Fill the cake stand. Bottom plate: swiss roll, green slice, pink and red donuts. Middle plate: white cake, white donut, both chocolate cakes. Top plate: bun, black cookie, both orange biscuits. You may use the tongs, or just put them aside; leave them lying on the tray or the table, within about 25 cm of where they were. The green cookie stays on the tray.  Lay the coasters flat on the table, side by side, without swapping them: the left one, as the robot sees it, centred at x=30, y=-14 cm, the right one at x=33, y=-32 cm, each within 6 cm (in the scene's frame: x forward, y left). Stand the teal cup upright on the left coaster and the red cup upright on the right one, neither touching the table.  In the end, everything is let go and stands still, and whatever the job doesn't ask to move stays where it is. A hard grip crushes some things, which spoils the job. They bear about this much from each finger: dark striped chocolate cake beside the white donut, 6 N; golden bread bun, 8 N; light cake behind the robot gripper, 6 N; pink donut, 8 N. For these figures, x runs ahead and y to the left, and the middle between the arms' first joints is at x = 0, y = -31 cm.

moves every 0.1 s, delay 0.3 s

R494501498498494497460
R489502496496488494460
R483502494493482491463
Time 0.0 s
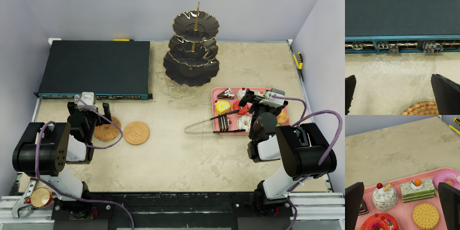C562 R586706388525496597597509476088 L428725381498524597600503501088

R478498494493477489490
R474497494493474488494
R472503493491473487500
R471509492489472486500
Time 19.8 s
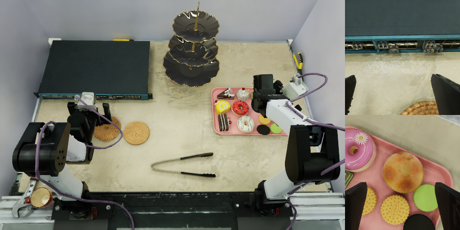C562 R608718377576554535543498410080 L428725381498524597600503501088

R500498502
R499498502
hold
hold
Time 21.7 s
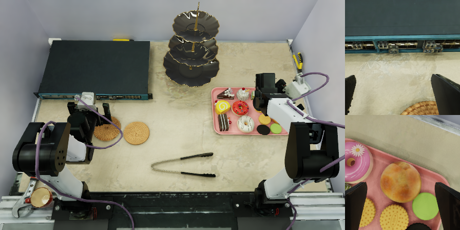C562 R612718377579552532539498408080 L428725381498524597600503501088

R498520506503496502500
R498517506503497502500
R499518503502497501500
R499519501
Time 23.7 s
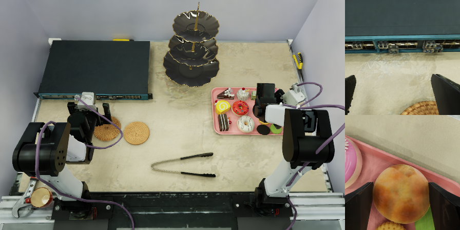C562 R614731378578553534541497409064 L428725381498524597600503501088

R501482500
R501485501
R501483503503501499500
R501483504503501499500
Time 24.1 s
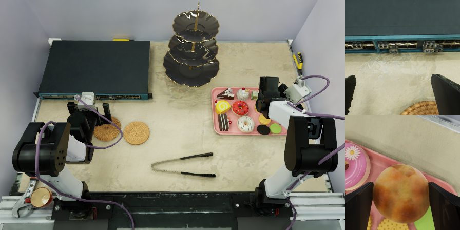C562 R614724379577554534542497409064 L428725381498524597600503501088

R501483505504501499500
R501485504504501499500
R501491502
R501498500
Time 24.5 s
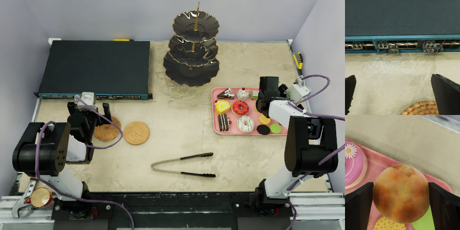C562 R614723378577554533542496409064 L428725381498524597600503501088

hold
hold
hold
R489493503501497499500
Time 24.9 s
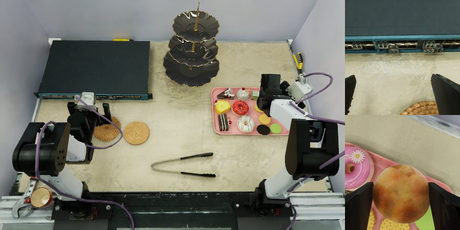C562 R614720379577553535542499409064 L428725381498524597600503501088

R477486507502493498500
R467479510503489498500
R461473512504487498500
R462470511504487498500
R464472510503488497500
R464474509501487497500
R464476509501487496500
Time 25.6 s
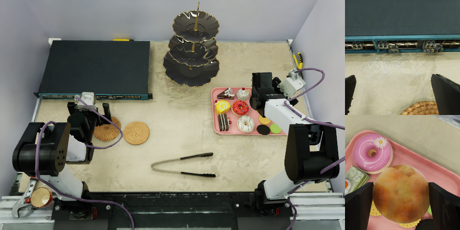C562 R604714383574551544551501414064 L428725381498524597600503501088

R464475508501487496500
R463474509501487496500
R463474509501487496500
R463473509502487497500
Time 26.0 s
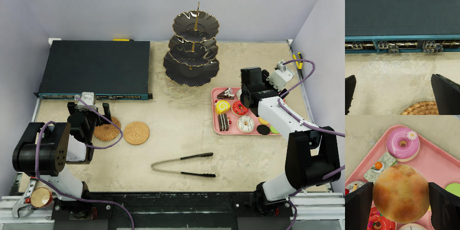C562 R592707387568548556562503422064 L428725381498524597600503501088

R464475508502486497500
R463475508502486496500
R463474509502486496500
R461472511502486497500
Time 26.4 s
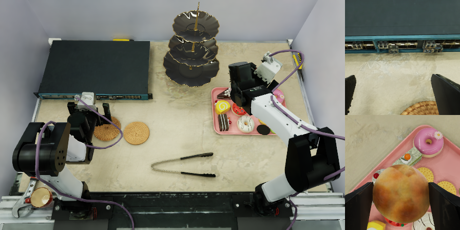C562 R580699390561545566572504431064 L428725381498524597600503501088

R461473512502486497500
R461476511502486497500
R460481511500485496500
R458485512500485495500
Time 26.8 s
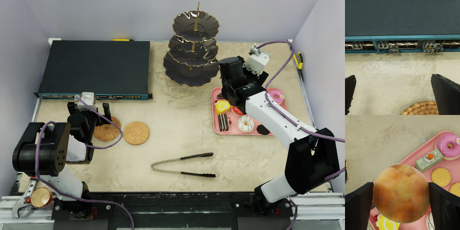C562 R569691393552541575581505441064 L428725381498524597600503501088

R457485514500484496500
R455486514500484496500
R454485515500483497500
R451483516501482498500
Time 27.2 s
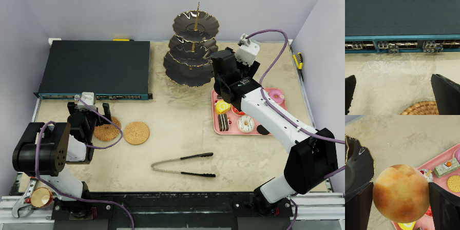C562 R558681396544537582587505451064 L428725381498524597600503501088

R450484516501481498500
R449484516501481498500
R448484516501481498500
R447483516502481498500
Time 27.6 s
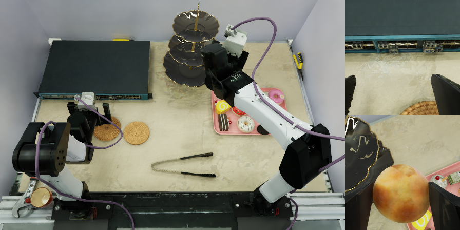C562 R548674399535534587593503462064 L428725381498524597600503501088

R447483515502481498500
R447484515502480498500
R447483517502480498500
R447484517502480498500
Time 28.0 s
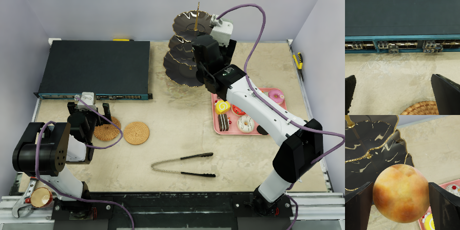C562 R536667403523531592597502475064 L428725381498524597600503501088

R451488523501482498500
R455494528500483497500
R464503534499486497500
R473511538498488496500
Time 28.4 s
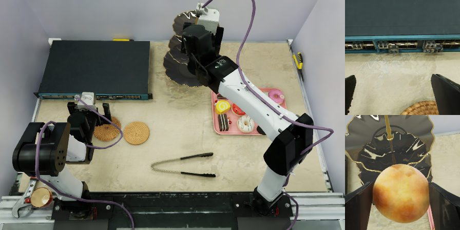C562 R524659408511527595599501488064 L428725381498524597600503501088

R481517540498490497500
R487517540498492497500
R489515529498493498500
R487513525498493499500
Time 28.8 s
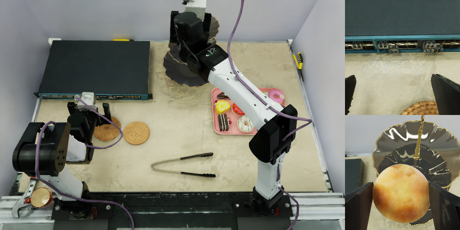C562 R515656417503526597600501497064 L428725381498524597600503501088

R487513521499493499500
R488512521499494500500
R488518518499494499500
R490520515499494499500
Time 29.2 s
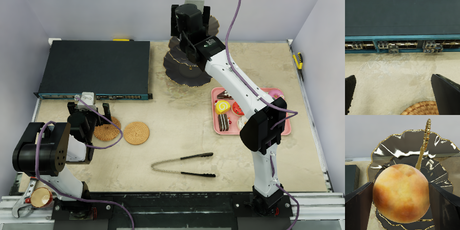C562 R515659426503527596600499497064 L428725381498524597600503501088

R490520511499494500500
R489516509499494500500
R488518509500494500500
R488521510500495500500
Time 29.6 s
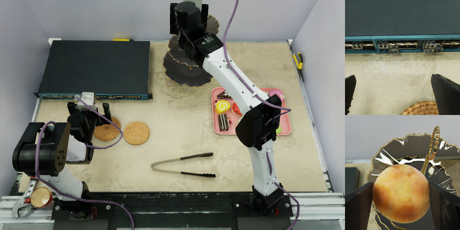C562 R515661430503527596600498498064 L428725381498524597600503501088

R489523510500495500500
R489522510500495501500
R489519510500495501517
R489515509500495501517
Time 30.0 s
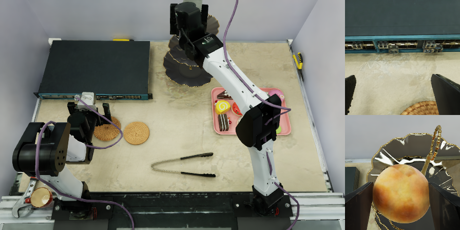C562 R515662430502528596600498498064 L428725381498524597600503501088

R489514508500495501514
R489514508500495501500
R489514508500495501500
R489514508500495501500
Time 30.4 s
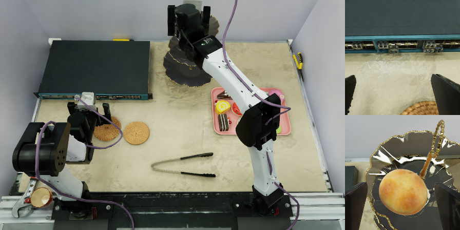C562 R515664431502528596600498498080 L428725381498524597600503501088

R490514507500495500500
R493512504499496500500
R496506502
hold
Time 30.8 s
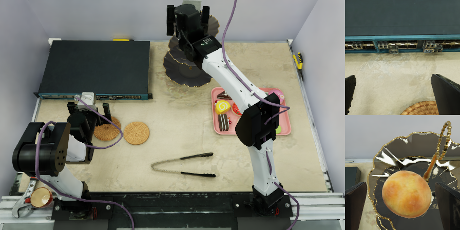C562 R514665432500527596600499500081 L428725381498524597600503501088

R501496500
R501496500
R502497499
R501497499
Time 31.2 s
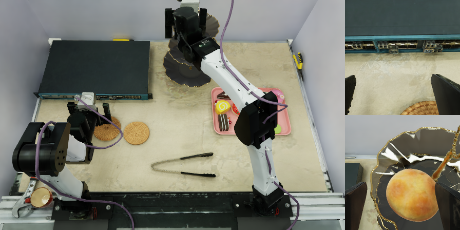C562 R512668433497529596600499504081 L428725381498524597600503501088

R501497499
R501497499
R501497499
R501497499
R501497499
R501497499
R501498499
R501498499
R501489497
R501481494
R502475487
R502476481
R503485468
R502484455
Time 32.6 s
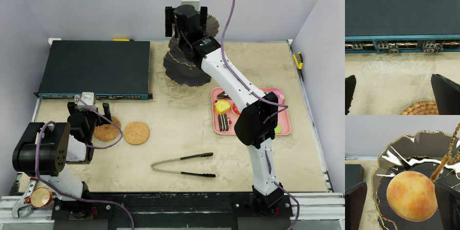C562 R512665433497528596600500503081 L428725381498524597600503501088

R506481446501502500500
R509478445502503502500
R521485455502508504500
R530493466501513505500
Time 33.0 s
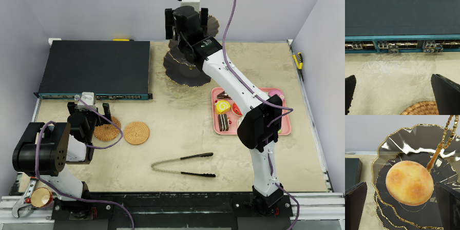C562 R513664426498531595600496504081 L428725381498524597600503501088

R539504479500517506500
R543511486499519506500
R546516490498520505500
R549516492498521505500
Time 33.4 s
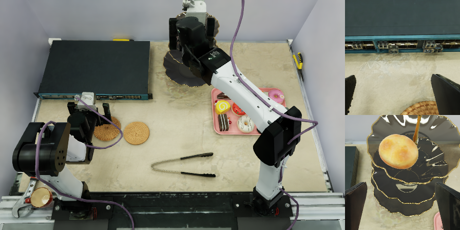C562 R518660412503530595600497498081 L428725381498524597600503501088

R552515491498521505500
R552516489497521504500
R552517488497521504500
R551518488496521504500
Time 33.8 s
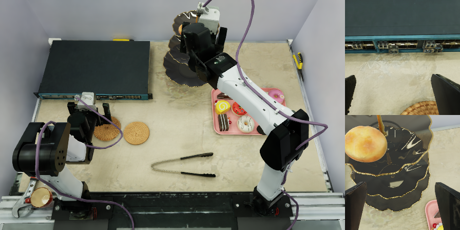C562 R529665410517533593598500482081 L428725381498524597600503501088

R551522487496521503500
R551523486495520503500
R550524485495520502500
R549523485496520502500
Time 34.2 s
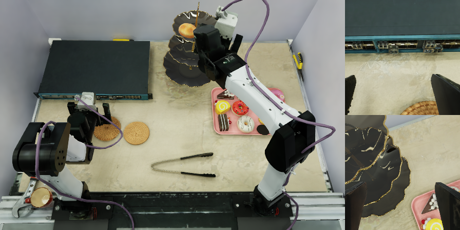C562 R543670409533536587593503464081 L428725381498524597600503501088

R549524484496520502500
R548525484496520502500
R548525484496520502500
R547525484496520502500
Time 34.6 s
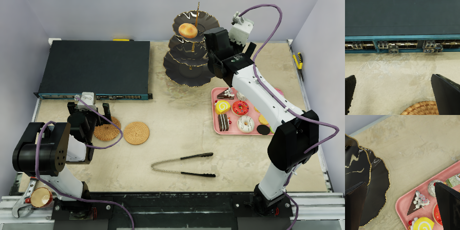C562 R556677408546541579585504448081 L428725381498524597600503501088

R546528484496519501500
R545532484495519501500
R544535484494518500500
R543536485494518500500
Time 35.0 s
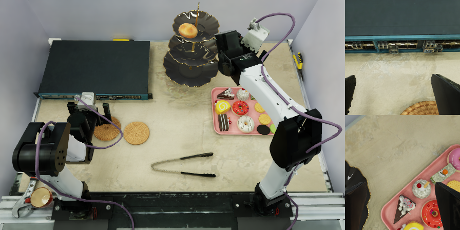C562 R569683406558544569574506433081 L428725381498524597600503501088

R543539485493518500500
R542543485492518499500
R542544485491518499500
R542544484491518499500
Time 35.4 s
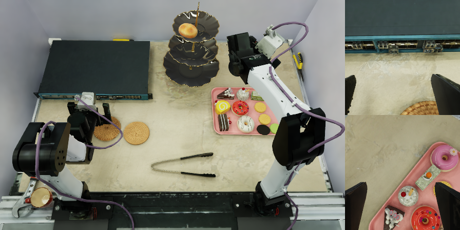C562 R582689405566548558562508422081 L428725381498524597600503501088

R542542484491518500500
R540540483491517500500
R529532484492513499500
R523529485493511499500
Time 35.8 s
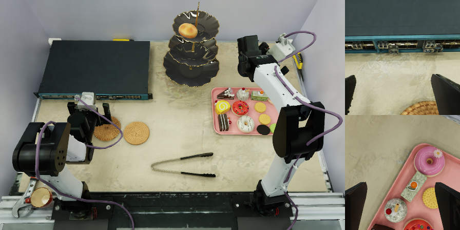C562 R594698404573551545549507413081 L428725381498524597600503501088

R518526486493509499500
R518526487493509499500
R517526487493508499500
R514521487493507498500
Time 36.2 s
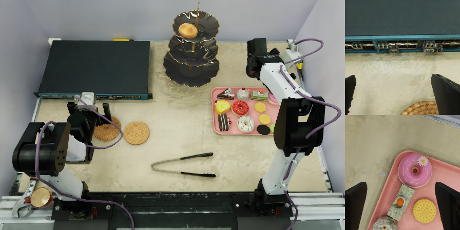C562 R603705402577554534538505407081 L428725381498524597600503501088

R509518488494505498500
R506517489495504498500
R506518489495503498500
R506520489494503498500
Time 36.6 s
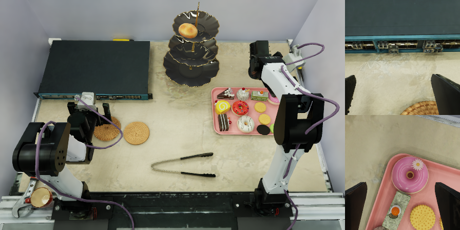C562 R607710401578555529532503405081 L428725381498524597600503501088

R506522489494503498500
R506522490495503498500
R505520490495503498500
R505517490496503498500
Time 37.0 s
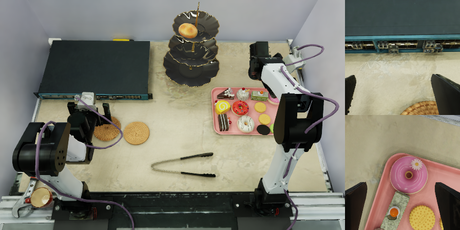C562 R607711401578556528531503405081 L428725381498524597600503501088

R505514491496502498500
R505512491496502498500
R504512491496502498500
R504511491496502498500
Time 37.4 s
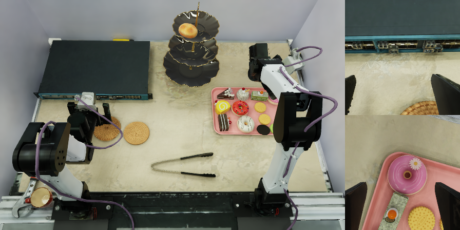C562 R607714401579556527531502405081 L428725381498524597600503501088

R504511491496502498500
R503508493497502498500
R503503496498502498500
R502499498
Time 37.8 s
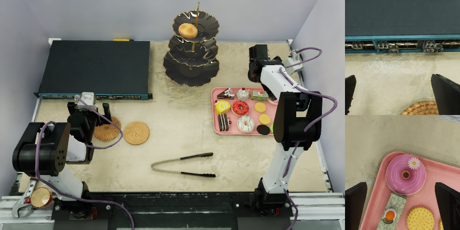C562 R608715400579556526530501405081 L428725381498524597600503501088

R501498498
R501497498
R500498499
R500498500
